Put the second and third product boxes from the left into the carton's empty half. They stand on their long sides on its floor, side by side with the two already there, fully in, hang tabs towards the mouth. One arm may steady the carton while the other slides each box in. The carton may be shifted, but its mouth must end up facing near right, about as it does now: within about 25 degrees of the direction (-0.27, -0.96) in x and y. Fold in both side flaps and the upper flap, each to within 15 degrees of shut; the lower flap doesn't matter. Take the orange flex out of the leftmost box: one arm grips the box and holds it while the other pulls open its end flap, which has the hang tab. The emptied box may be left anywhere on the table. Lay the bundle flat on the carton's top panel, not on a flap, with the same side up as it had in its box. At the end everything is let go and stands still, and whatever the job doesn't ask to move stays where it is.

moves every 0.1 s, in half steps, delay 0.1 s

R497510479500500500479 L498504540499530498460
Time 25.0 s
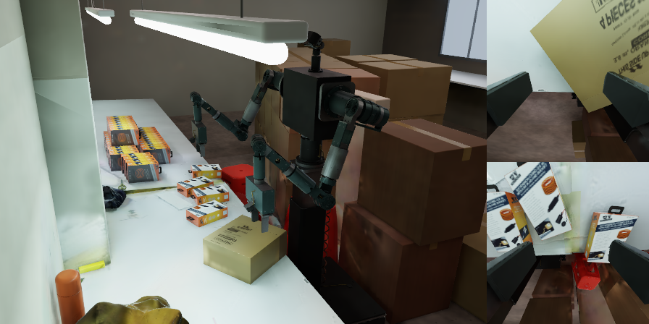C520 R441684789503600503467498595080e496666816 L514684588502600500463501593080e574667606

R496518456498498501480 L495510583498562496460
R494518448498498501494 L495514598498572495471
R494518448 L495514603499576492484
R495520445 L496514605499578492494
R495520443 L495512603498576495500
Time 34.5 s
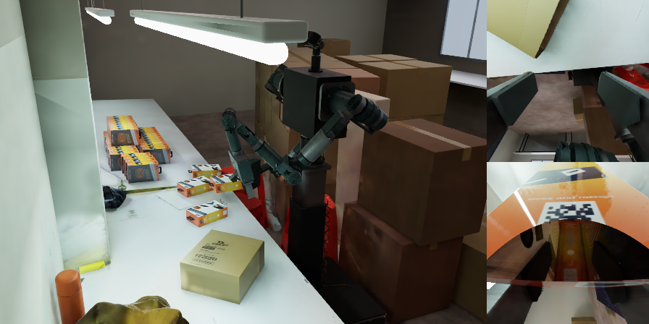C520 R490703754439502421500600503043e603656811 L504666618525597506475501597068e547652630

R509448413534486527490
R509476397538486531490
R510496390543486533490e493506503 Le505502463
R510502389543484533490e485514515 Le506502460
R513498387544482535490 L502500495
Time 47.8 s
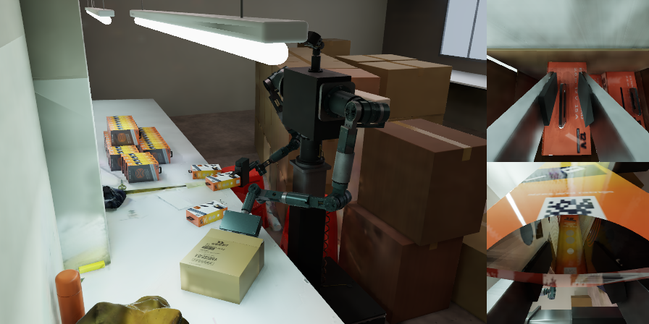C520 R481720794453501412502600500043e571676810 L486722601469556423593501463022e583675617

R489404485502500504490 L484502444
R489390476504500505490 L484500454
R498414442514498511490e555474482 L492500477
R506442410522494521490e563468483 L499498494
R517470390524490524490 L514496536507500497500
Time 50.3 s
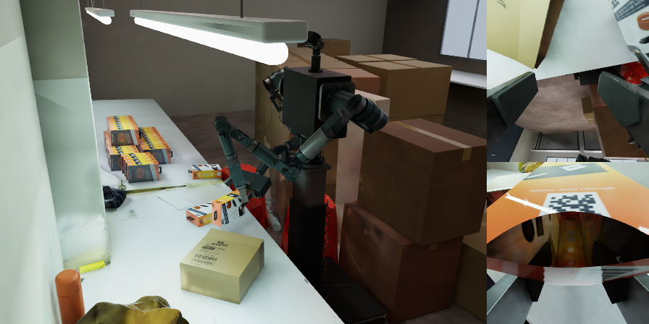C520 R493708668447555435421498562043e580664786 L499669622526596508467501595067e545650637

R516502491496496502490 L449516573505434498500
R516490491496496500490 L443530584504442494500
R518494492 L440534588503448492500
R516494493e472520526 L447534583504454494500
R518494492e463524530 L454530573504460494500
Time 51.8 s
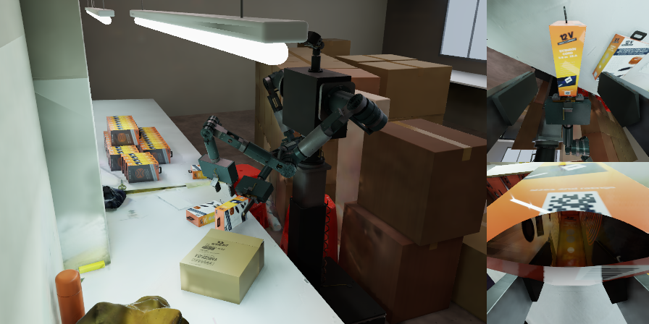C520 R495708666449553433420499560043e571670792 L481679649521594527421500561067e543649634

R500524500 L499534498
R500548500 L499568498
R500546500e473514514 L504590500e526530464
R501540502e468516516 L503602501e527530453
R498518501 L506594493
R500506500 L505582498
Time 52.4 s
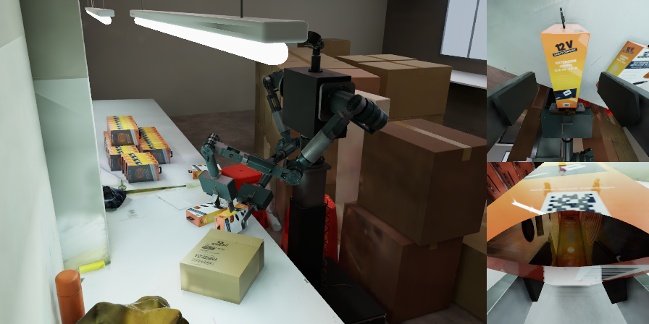C520 R495718667449554433420499560043e567672794 L480700648520594527421500561067e547653629

R499500498498500501525 L504570500e511510467
R500500500500500500525e477510512 L504562498e508504459
R501500502500500500512e476510511 L501534493497502499460
L502508499499502498460
L503502501500500500474
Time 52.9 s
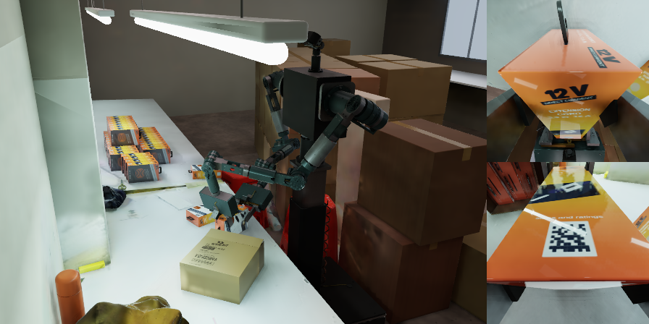C520 R494716666448552432420499560067e564673795 L481713648521594526421501561043e550655624

L500500500500500500477
L500500500500500500477
L500500500500500500477
R517484523
R535466546
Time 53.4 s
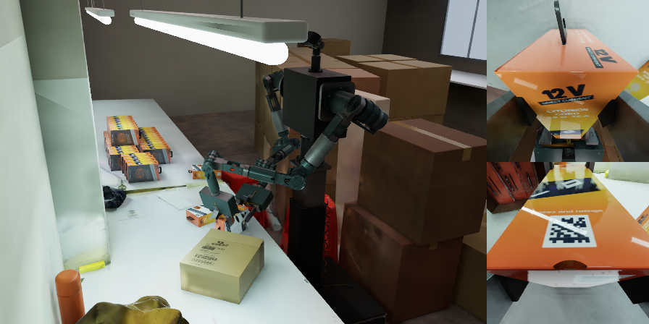C520 R495714668448552432421499561067e566673798 L481713648521594526421501561043e549655623

R546456565502500499500
R551450580503502497500e526502578 Le498494470
R512460591512510484500e501506552 L498468501500512500490e486480464
R472472595522516471500 L495436498496522502490
R441472585522520471500 L488444507496544511490
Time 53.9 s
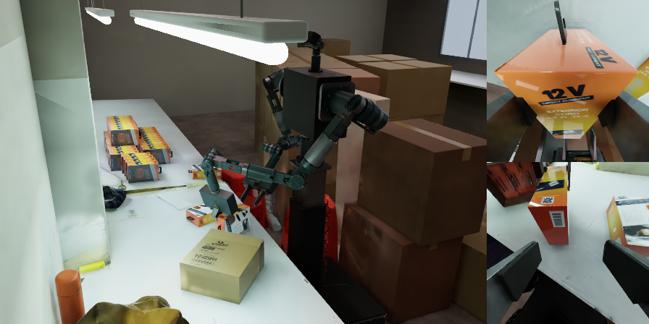C520 R501705691452566443425503566067e567674808 L481707648523594523426501568043e547652620

R427478578522520471500 L487464510495566518490
R410484553519514478492e406518456 L491472510492570517490e477470468
R393486530514508487492e373522465 L494474511490572517490e482470464
R381490518512504493500 L499476507491572515490
R380494510509502496500 L503480512494570511490
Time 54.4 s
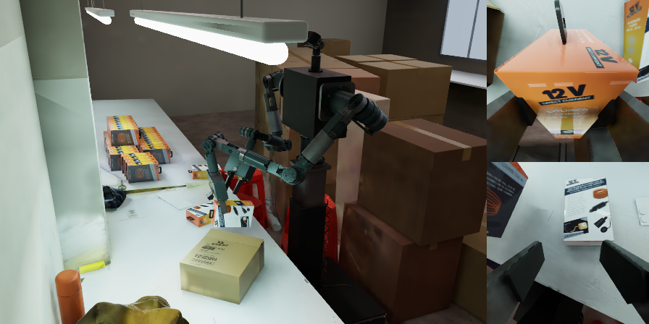C520 R476702704461583460434504575060e548676798 L478698651517599503486499599043e542645616

R383496508509502496500e380494477 L506490513497572508490
R386498509510502493500e373488484 L509496511501574502490
R382494511511500495500 L513498510499572498490
R384494510508502494500 L515498509499572498490
R386496509508502494500 L518504507499572498490e507508497
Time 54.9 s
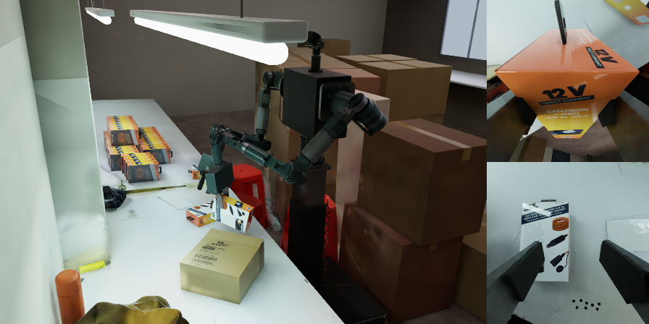C520 R446702707466589469435502576060e521671790 L479695654511599492555501583043e540642613

R387496511510502493500e398456482 L521508504499572498490e515520500
R392496508510502493500e399450485 L527514506501572497490
R393494510509500496500 L528514503499572498490
R442494506 L527524492495570498490e522524486
R486496502 L527534488490570498490e530534493
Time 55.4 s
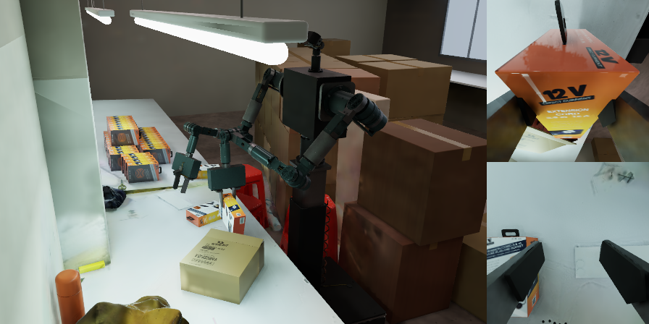C520 R420701709470592475435499576060e501661784 L483697654502599484596502527043e543645609

L530544489488568497490
L528548483486566498490
Re488498512 L527546477486560498490e539534480
Re486496513 L527542477488554499490e552550494
R497502503 L523528492497528497490
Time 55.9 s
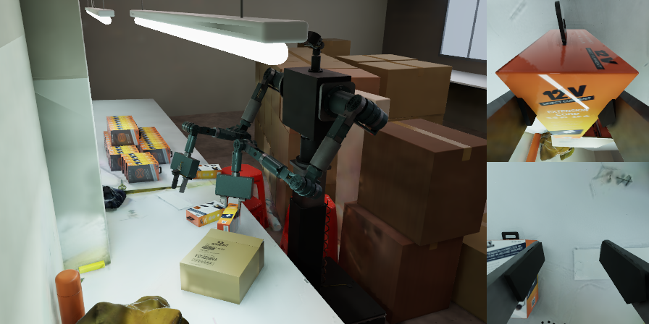C520 R421702709471593476435499576060e499660785 L488706649488596474594502466043e550652606

L516516502500504496490
L508508503
L508506503
L510508502
L510508502
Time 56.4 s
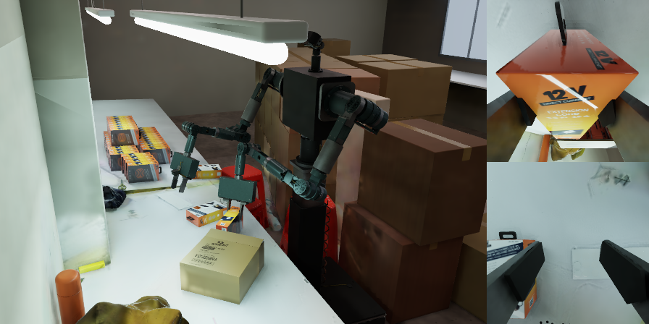C520 R421702709471593476435499576060e498660786 L489708649489596474593501464044e554655606

L505504502
hold
hold
hold
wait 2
L495494489511500495508
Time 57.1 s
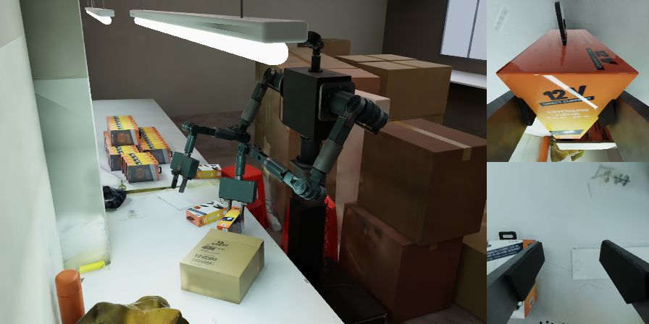C520 R421702709471593476435499576060e498660786 L490708649490596474593500464044e554655605

L491486480522500490500
L487484471523500492500e525516493
L487486466521500493500e527522501
L490496467513498494500
L488500468
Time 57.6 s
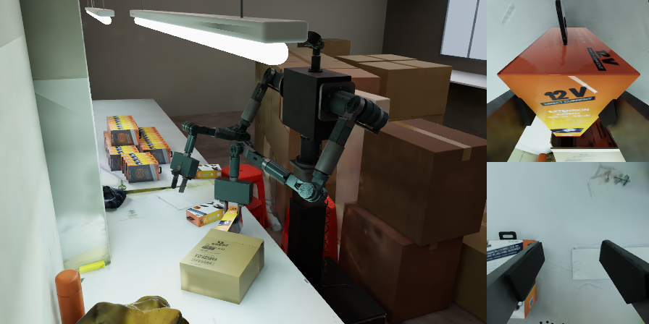C520 R421702709471593476435499576060e498660786 L487705642497600492593500464045e557657603

L493494484498500501500
L498486495496500502500e503510516
L496500491489500505500e508516523
L494516487484500507500
L493526479485500505500
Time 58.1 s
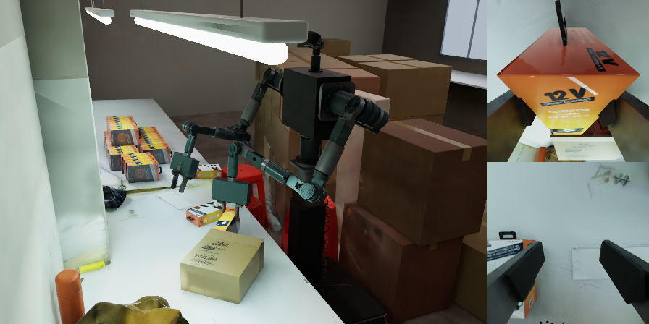C520 R421702709471593476435499576060e498660786 L485705637493598483593500464045e558658604

L491530475487500506500
L491522469491500504500e516516512
L488516464492500501500e515516513
L485510467
L483504466
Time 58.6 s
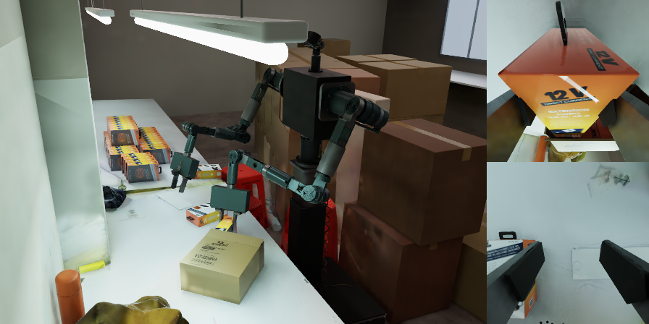C520 R421702709471593476435499576060e498660786 L482710629490596475593500464045e560659605

L483502481498502501500
L485502496e496506519
L485502487e501506517
L489502474498498501500
L491502469495500502500
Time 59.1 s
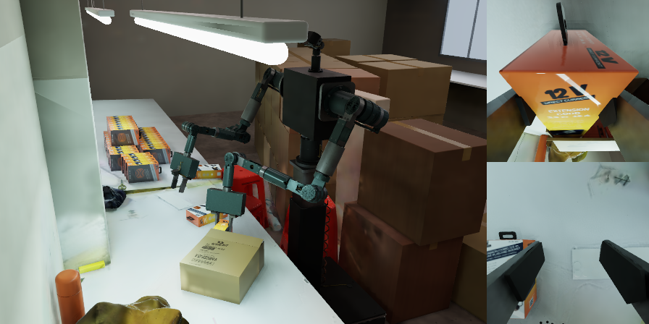C520 R421702709471593476435499576060e498660786 L478711624490596474593500464045e560659605

L492502471
L494502476498500501500
L495500483
L496500491
hold
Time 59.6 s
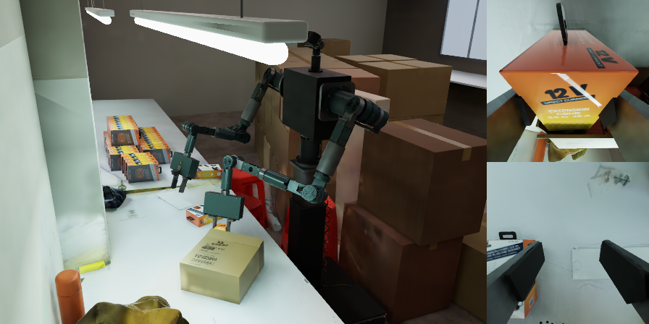C520 R421702709471593476435499576060e498660786 L476712618489595472593500464045e560658603

L500500500498500501519
L500498500498500501519
L501500502499502498505
hold
hold
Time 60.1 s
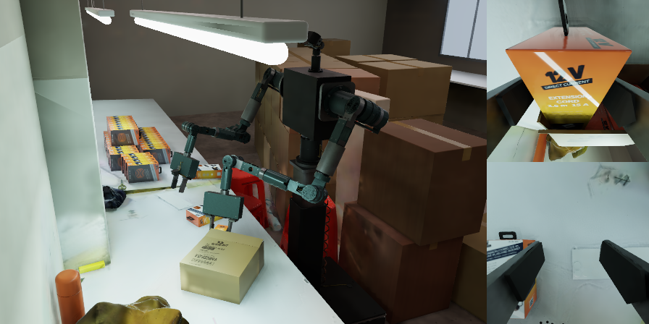C520 R421702709471593476435499576060e498660786 L476711618488595471593501464064e560659605

hold
L509508520485500506500
L517518543470500511500
L524526559464502512500e519540573
L523526562461502515500e524542588
L527528565466500513500
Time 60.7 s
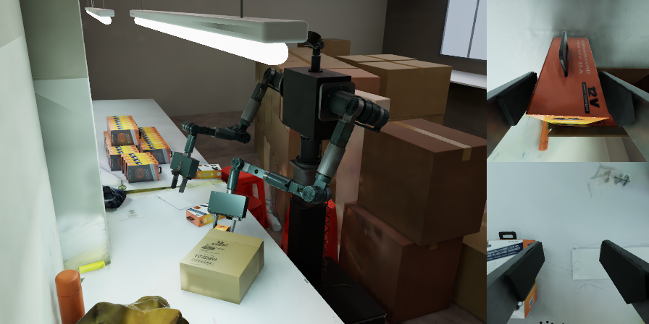C520 R421702709471593476435499576060e498660786 L479715627479582446593501464064e562664614

L525524557467500510500
L514514531481502506500e512514547
L502504510e514510522
L503504501
hold
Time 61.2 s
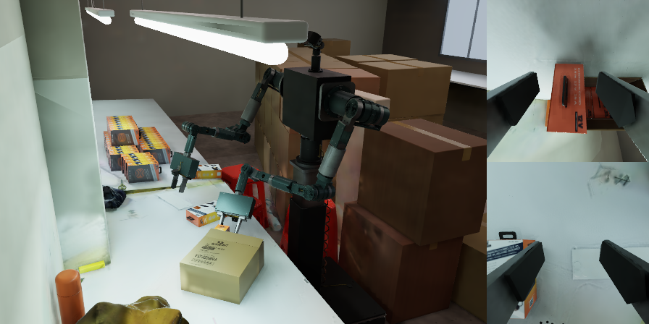C520 R421702709471593476435499576060e498660786 L482718635474571435593501464064e565668625

hold
hold
L500504496498500501460
L501506493498500501460
L503508492497500499481e522514521
L503510492496500502494e528518529
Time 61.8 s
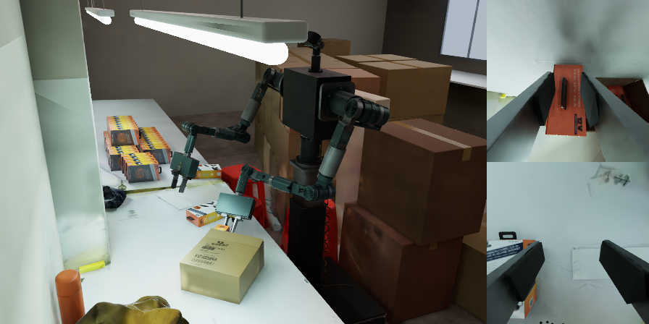C520 R421702709471593476435499576060e498660786 L482718633474570433593500464024e566669626

L507514497
L504510498
L487504466491510504500e523510492
L474500437482520508500e538516468
L478506426482522508500
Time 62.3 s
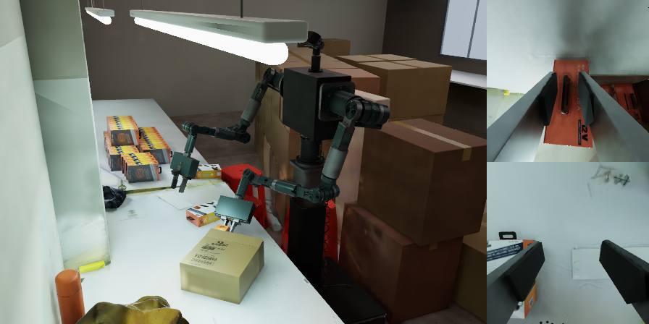C520 R421702709471593476435499576060e498660786 L480720627466564431590501457022e572671624

L473504424480524509500
L472500423479526512500
L472500423480526513500e550506445
L476500425480524513500e554508459
L482502429482522513500
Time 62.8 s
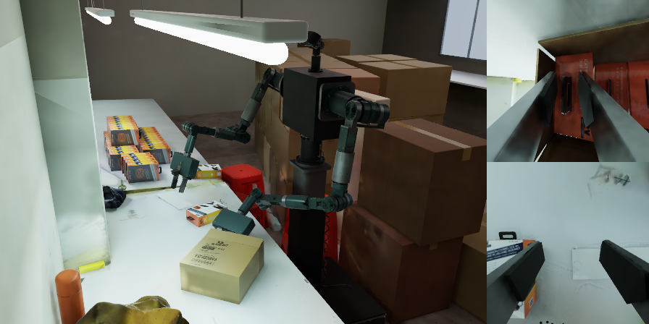C520 R421702709471593476435499576060e498660786 L471720607442545432576501435022e581672609

L484502444490512507500
L486502454e515504500
L491498475e513508514
L504502494
L513500525505488496500
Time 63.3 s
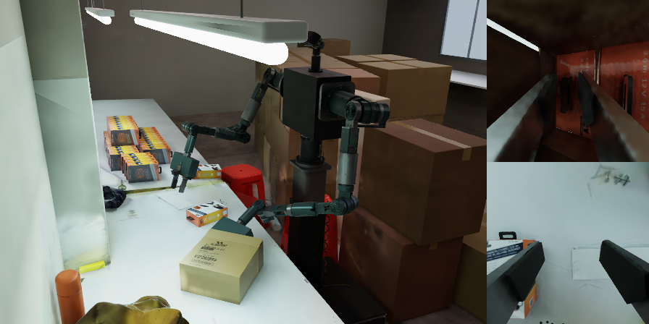C520 R421702709471593476435499576060e498660786 L468720598437541434573501431022e586673608

L524500549509476491500
L524492568515478489478
L525488581517482488478e489514588
L518482571516490491500e498510569
L512482562514498492500
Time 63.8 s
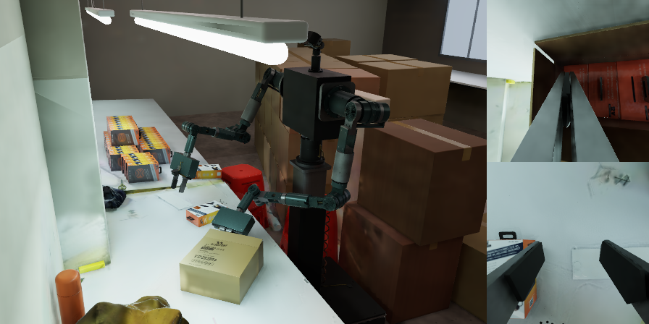C520 R421702709471593476435499576060e498660786 L474717614454554430584500445000e583675621

L505490531507500497500
L501498506
hold
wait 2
L485518515
L470532531
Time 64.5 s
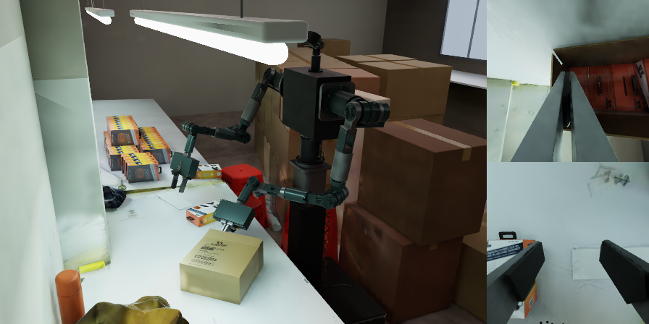C520 R421702709471593476435499576060e498660786 L475718618455557431584500446000e580675627

L450518525
L434502514
L453496482
L477496453
L525498452e525508452
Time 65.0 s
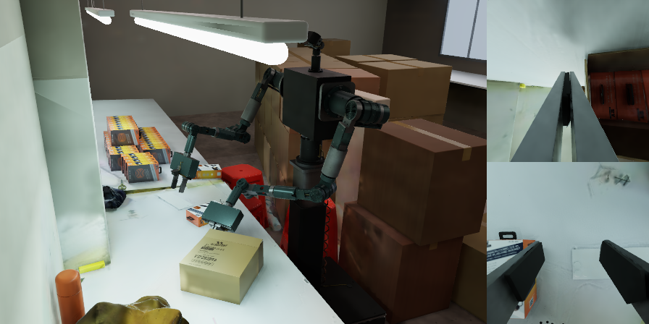C520 R421702709471593476435499576060e498660786 L463720618455557431584500445000e573672629

L562500462e557520446
Re491498509 L551502467
Re489498509 L529504463
L512500464
L506500464
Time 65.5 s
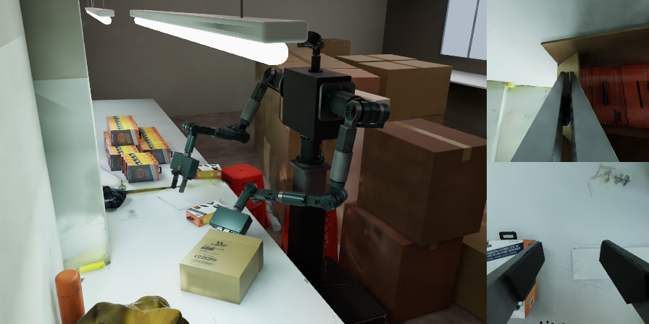C520 R421702709471593476435499576060e497660787 L473719607455557431584501445000e581674619

L498500466
L490500467
L518500501
L548498534
L556504547
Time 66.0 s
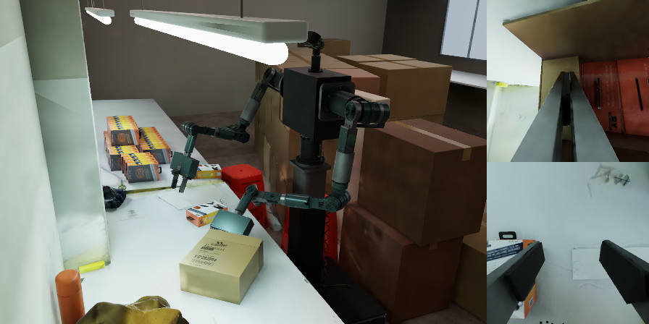C520 R421702709471593476435499576060e497660787 L478720607455557431584500445000e588676616

L556504547e550518528
L568502520e567516512
L583504494
L587504483
L585504484
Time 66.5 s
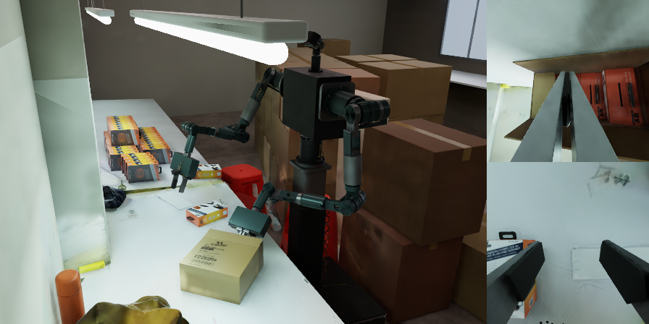C520 R421702709471593476435499576060e497660787 L496720609455557431584501445000e603678617

L584504482
L587504483e588494485
L576502479e582492488
L568504476
L565502473
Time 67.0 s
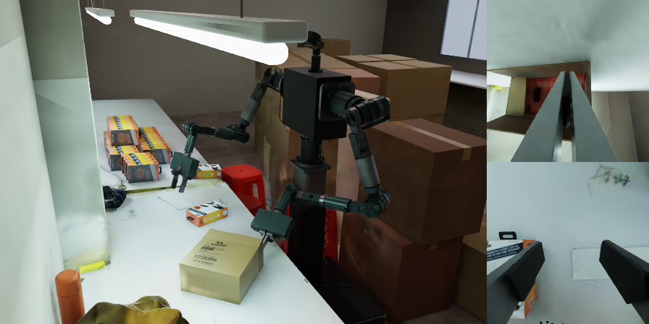C520 R421702709471593476435499576060e497660787 L517720604455557431584500445000e621677610

L563502474
Re492498508 L522502460
Re492498508 L482502445
L442496473
L417496510
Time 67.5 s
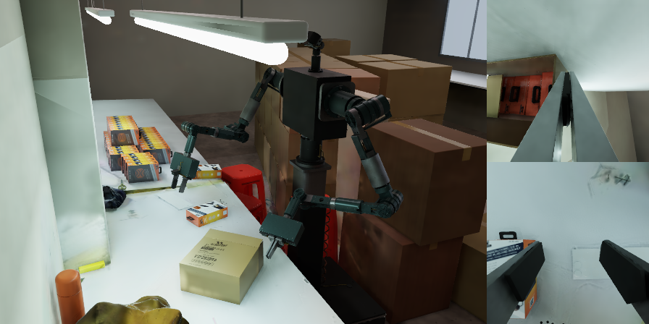C520 R421702709471593476435499576060e496659786 L518720594455556431584500446000e626674604

R512506468 L417498500
R523512437 L427498473
R532514418 L457496467
R535514412 L483496471
R537516407 L493498484
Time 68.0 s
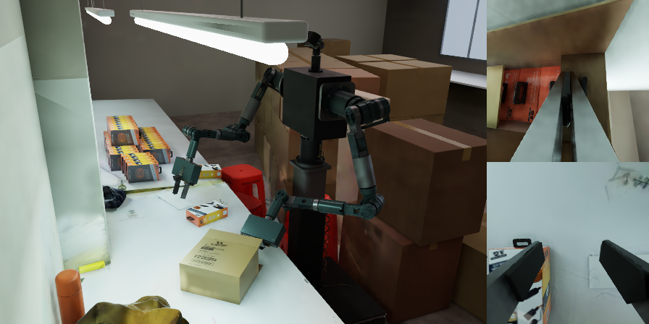C520 R426705693471593476435499576060e498655778 L503720591455557431584501445000e614676606

R536516408e493460449 L498498495
R535514417e487456456 L509500544
R527510427 L518500590
R514506459 L512502561
R504500489 L502502514
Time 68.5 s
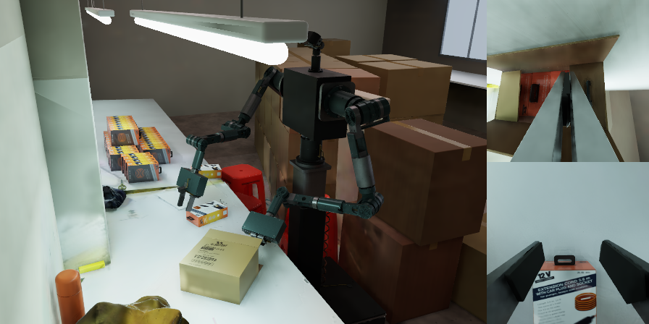C520 R434709673471592475434499575060e498647766 L505720602455557432583500445000e613677610

hold
hold
hold
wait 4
R502532499 L493462523
R503564497 L486422548
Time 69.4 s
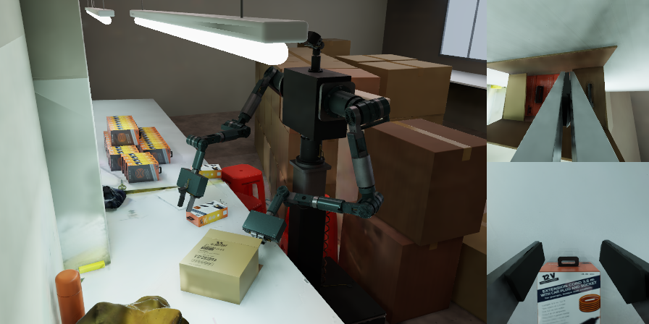C520 R433713673470592475435499576060e498646765 L505715604456557431584499446000e611678612

R507576501 L478420538
R512578503 L478430514
R528546525510506489500e489494505 L479430507
R546512545517510479500e483490505 L481430506e473502523
R543498553519512474500 L458458468e469498503
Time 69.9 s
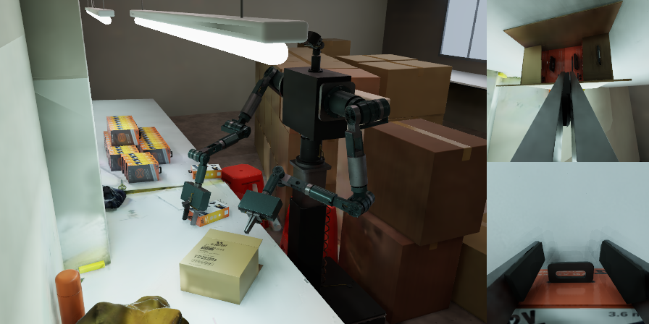C520 R439725678477596483438499578060e498646765 L500697608455557431583500445000e604679615

R547496556524516470500 L437486427
R549494551517518475500 L462520449
R551494545512518482500 L493552490
R554500548508518488500 L502564499
R556502547503518492500e511552554 L499560492
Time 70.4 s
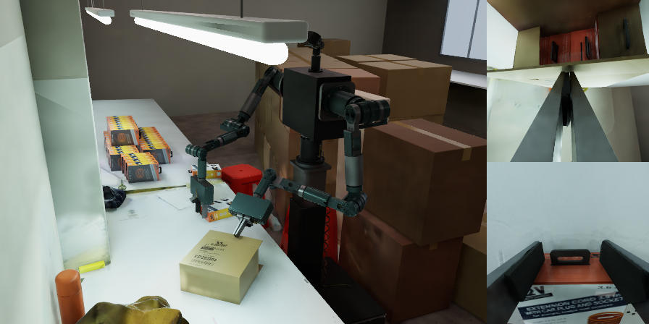C520 R453724693497600500452499588060e498648768 L492703599454557431584501445000e600678614

R560504546501518497500e512554562 L497558488e503496483
R557504549501518502500 L499556487e503496481
R558504542500516500500 L496534480
R556504537500516500500 L492516477
R542502525500512500500 L496506486
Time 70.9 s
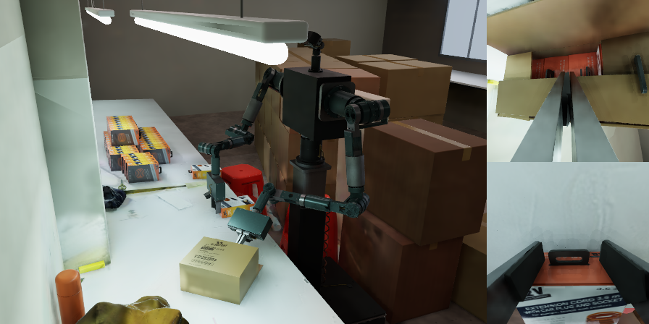C520 R469724704498600500468499595060e503660780 L490715595455557431584500445000e602677612

R530504517500508500500 L498500496
R505466507 L514482536
R488428497e464480494 L528466573
R488420499476500495500e477504537 L531464589
R498426505455502492500 L530462587
